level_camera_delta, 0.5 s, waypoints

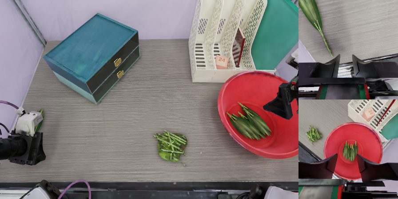R 367 491 283, -48 67 56, 77 1 64, 71. L -398 649 161, 12 92 37, 98 -4 -20, 40. Camera 707, -1 86 50, 100 2 0

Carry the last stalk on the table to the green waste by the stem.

R500500500500500500501 L451495507503483504499
